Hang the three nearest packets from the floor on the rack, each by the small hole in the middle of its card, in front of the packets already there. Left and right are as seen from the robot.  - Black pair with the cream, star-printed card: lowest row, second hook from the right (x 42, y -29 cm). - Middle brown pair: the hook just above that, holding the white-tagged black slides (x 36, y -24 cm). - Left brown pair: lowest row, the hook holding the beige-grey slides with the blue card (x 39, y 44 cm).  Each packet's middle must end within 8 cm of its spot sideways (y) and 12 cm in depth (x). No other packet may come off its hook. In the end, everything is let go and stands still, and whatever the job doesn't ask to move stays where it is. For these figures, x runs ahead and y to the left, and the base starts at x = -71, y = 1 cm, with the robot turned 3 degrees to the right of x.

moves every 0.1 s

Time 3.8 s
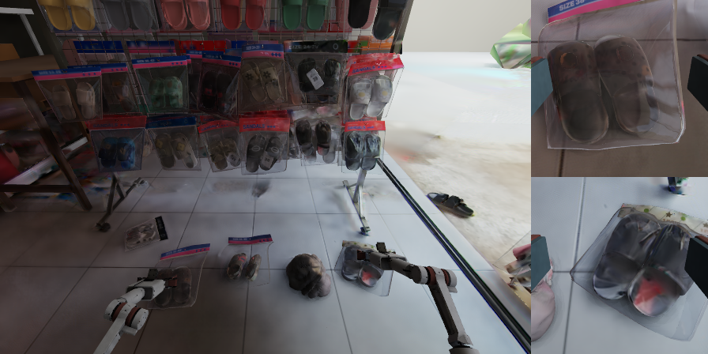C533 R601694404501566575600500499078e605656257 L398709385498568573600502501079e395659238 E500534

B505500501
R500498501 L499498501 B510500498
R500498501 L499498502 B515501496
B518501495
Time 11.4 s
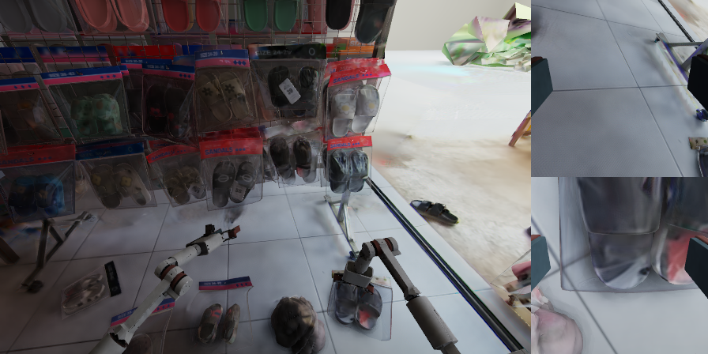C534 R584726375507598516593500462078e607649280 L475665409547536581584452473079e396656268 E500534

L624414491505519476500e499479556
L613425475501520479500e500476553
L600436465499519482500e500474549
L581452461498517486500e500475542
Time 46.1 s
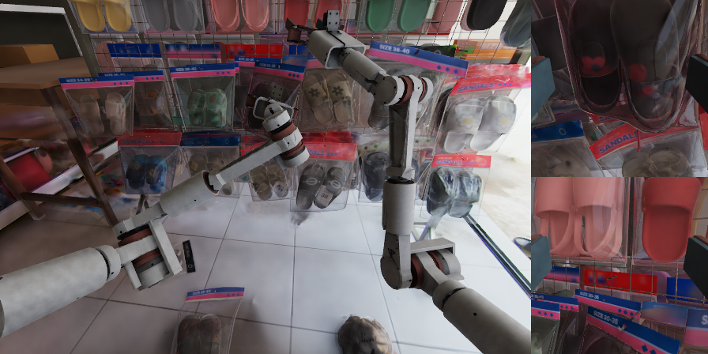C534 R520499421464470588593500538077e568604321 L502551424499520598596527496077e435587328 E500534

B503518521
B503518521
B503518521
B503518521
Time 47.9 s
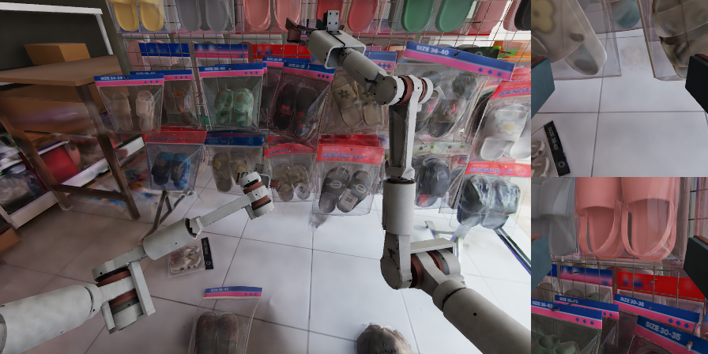C533 R523497422466470589593500536077e569602320 L493631419506565576598510484077e417611322 E500534

L470631458476497496500e467543473
L470621439477497496500e466539468
L480589451482497496500e474528475
L468610424477495498500e468533465
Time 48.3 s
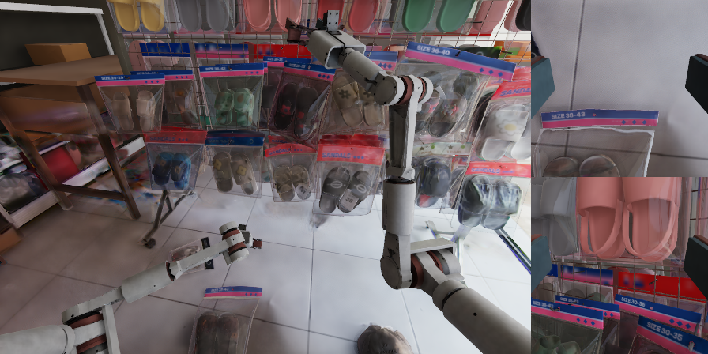C533 R523497422466470589593500536077e569602320 L480682395507586550599499488077e402629309 E500534

L462638382468492494500e455541448
L471588419479495498500e471525465
L476563428483495499500e476517470
L475568411479493497500e473518464
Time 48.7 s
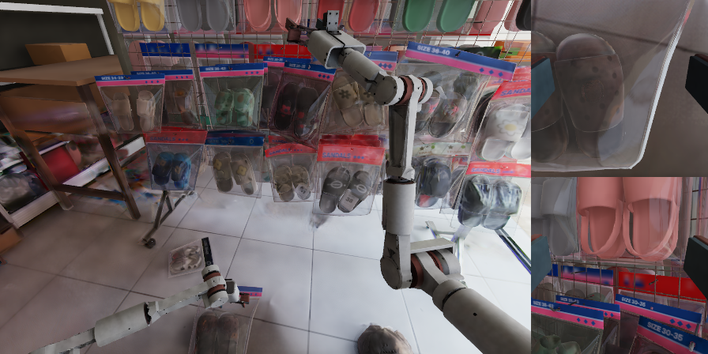C533 R523497422466470589593500536077e569602320 L468721356508598518600492499077e389640295 E500534

L478549431485496499500e479513472
L491517476495499500500e492504490
L499503496
hold
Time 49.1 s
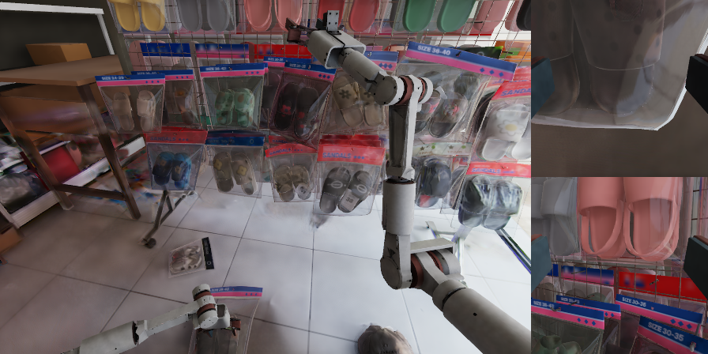C533 R523497422466470589593500536077e568603319 L462730344507599509600492502077e384643288 E500534

hold
hold
R462546509492497498500e489513490
R396632513477494495500e467535469
R420602506483496496500e475526475
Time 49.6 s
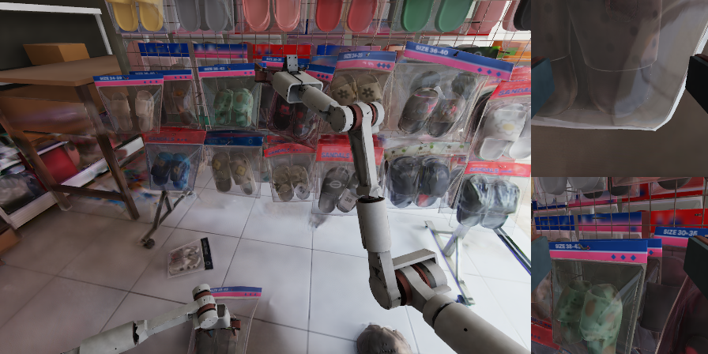C533 R503522426462485591592504539077e563608315 L463730344507599509600492502077e384643288 E500534

R443572494489497496500e482518480
R468544496493499498500e488510488
R488515497
hold
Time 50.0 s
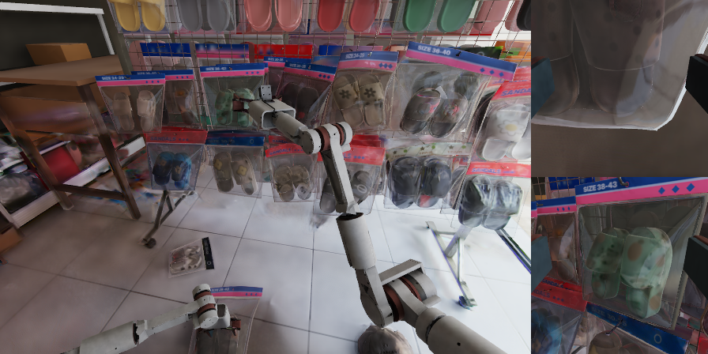C533 R488542425459496591591505541077e557613309 L463730344507599509600492502077e384643288 E500534

hold
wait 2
R485524505497501498500e498501498
R457577514490503494500e492505493
R443614515487504490500e488507490
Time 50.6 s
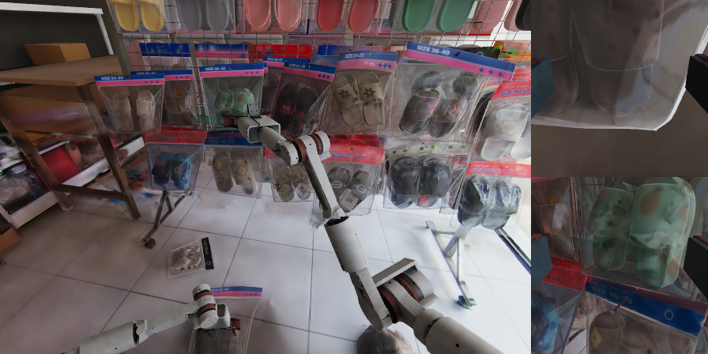C533 R477562429463506593593504537077e556614308 L463730344507599509600492502077e384643288 E500534

R457594507491503490500e491506491
R483539501497501495500e496502496
R497506500
hold
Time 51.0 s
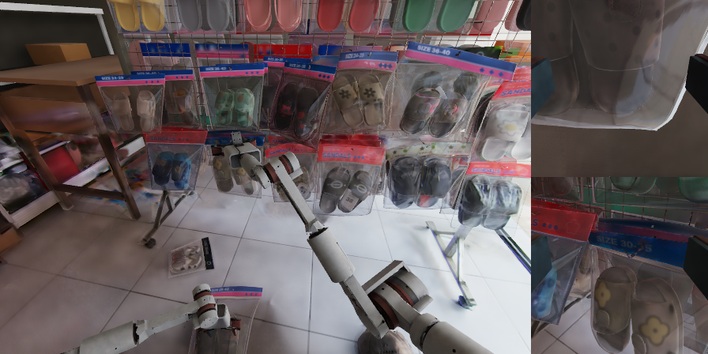C533 R470580431465514593594500535077e554616306 L463730344507599509600492502077e384643288 E500534

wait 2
L502508499e501501500
L505522497e505501500
L504524496e505501500
L501511497e502501500
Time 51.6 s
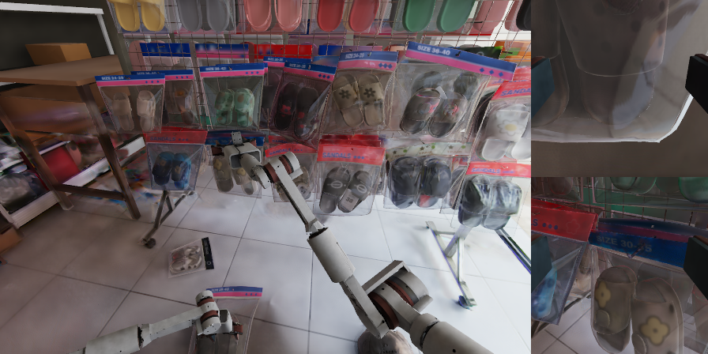C533 R470580431465514593594500535077e554616306 L464737343508599509600492502077e386643288 E500534

L500502499
hold
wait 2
L501506501
L501512501
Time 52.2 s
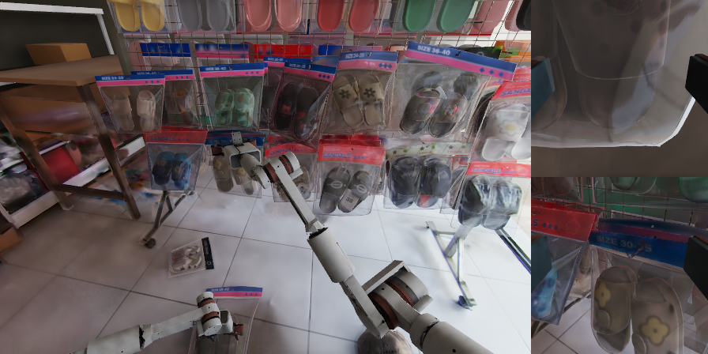C533 R470580431465514593594500535077e554616306 L464738344508599509600492502077e386643288 E500534

L501513501e515512483
L501513501e518515478
L503514497
L502512499
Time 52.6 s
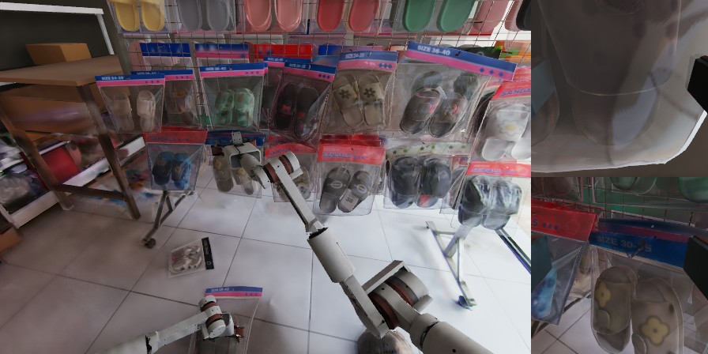C533 R470580431465514593594500535077e554616306 L465744344508599509600492502077e392647282 E500534

L501511501e514508487
L501509501e515509485
L502505498500499500460
L500502499500500500460
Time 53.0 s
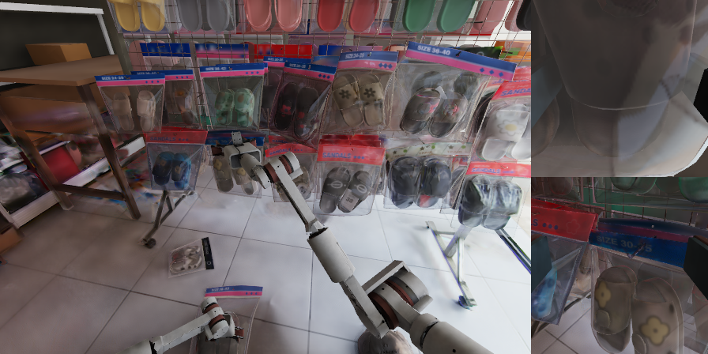C533 R470580431465514593594500535077e554616306 L465747345507599510600493503071e396649279 E500534

L500501499500500500460
L499500499500500500460
L500500499500500500460
L501495500
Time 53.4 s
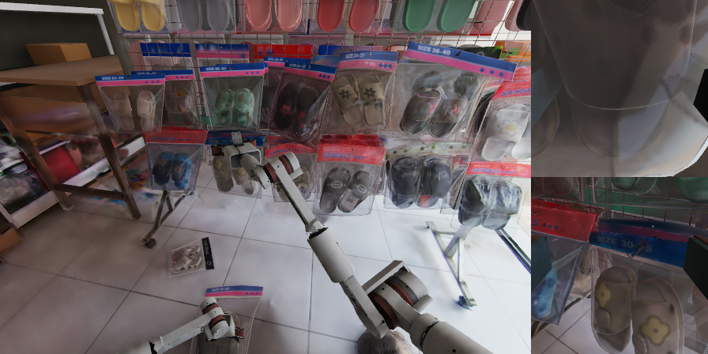C533 R470580431465514593594500535077e554616306 L465747345507599510600492503071e396649279 E500534

L500488500
L500486500
L501486500
L500486501
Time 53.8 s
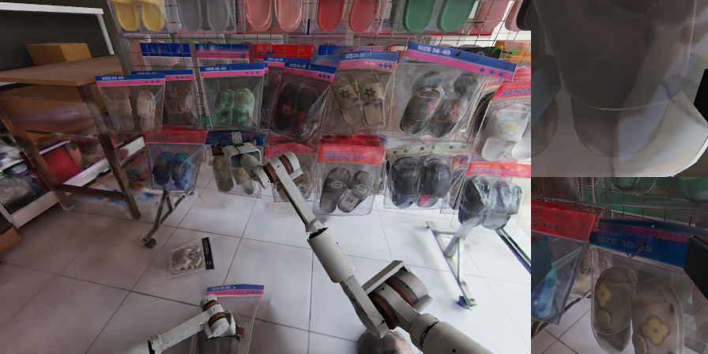C533 R470580431465514593594500535077e554616306 L466741344508599509600492503071e395649279 E500534

L499487501
L500493501e502502496
Le503502496
hold
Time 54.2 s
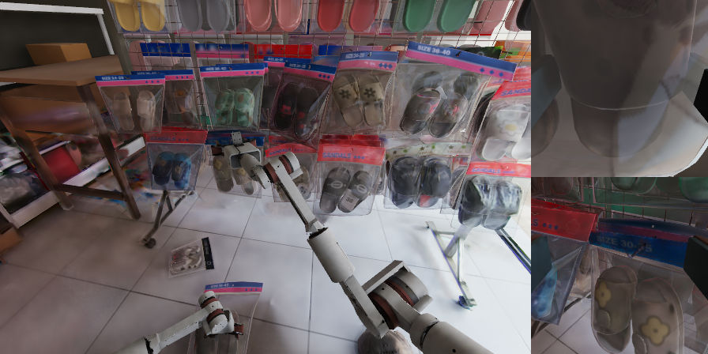C533 R470580431465514593594500535077e554616306 L465739344507599509600493503071e395649279 E500534

hold
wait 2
L497489513503500500490e497498505
L493461546513500502490e491492516
L488423582525500505490e486484530
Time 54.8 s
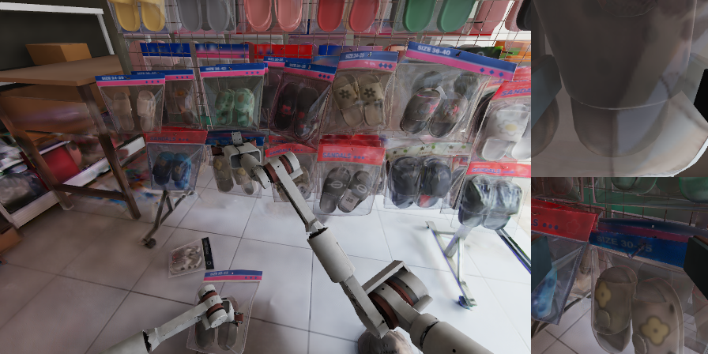C533 R470580431465514593594500535077e554616306 L465732352506598517600493503071e394648281 E500534

L486386600533499505490e481476539
L487359599537498503490e478470543
L489347583538498501490e477466542
L492353560535498499490e479467536
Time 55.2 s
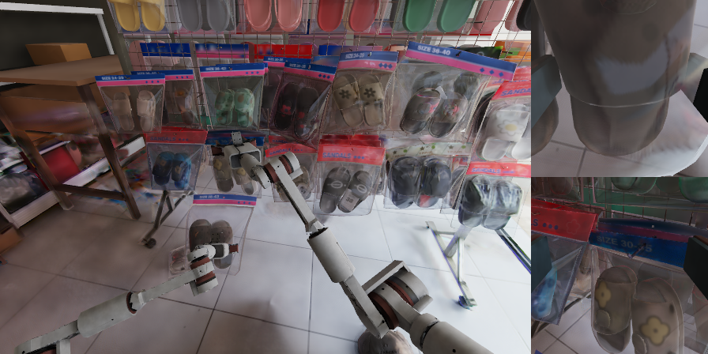C533 R470580431465514593594500535077e554616306 L460667396502571571600494503070e385635299 E500534

L494380536528498498490e483472527
L496426516517499498490e489482516
L498472505506500499490e495493505
L500495501
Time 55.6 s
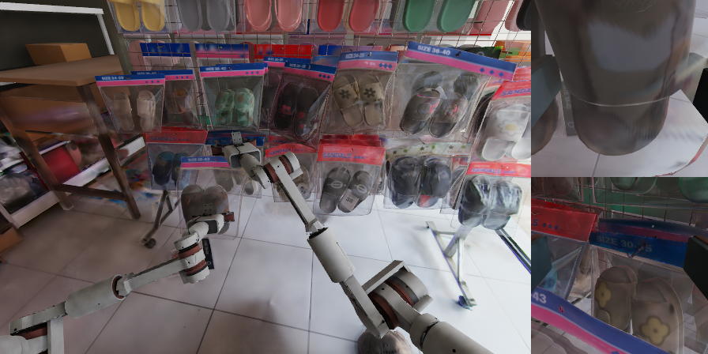C533 R470580431465514593594500535077e554616306 L459640403502554584600491503070e381628306 E500534

hold
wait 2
L505496512501501500490e505498504
L516486538502503500490e520493514
L522478554502503499490e531488521
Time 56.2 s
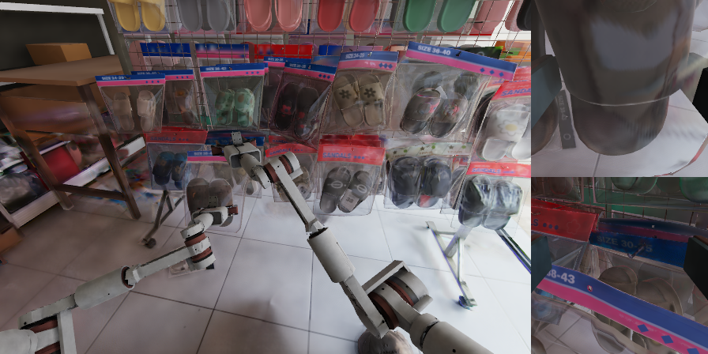C533 R470580431465514593594500535077e554616306 L463637414504553585600492500070e385627309 E500534

L518480543501502499490e526489517
L508490518e512495507
L501498503
L500500500
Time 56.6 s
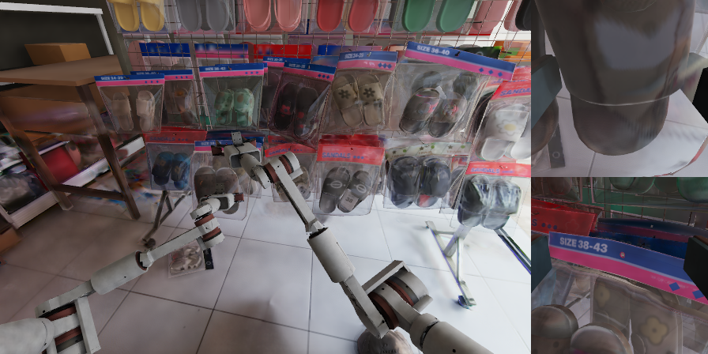C533 R470580431465514593594500535077e554616306 L466633422506553585600491499070e391624313 E500534

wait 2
L499503508e500499501
L498509521e501497503
L496511522e501496503
L497505510e500498501
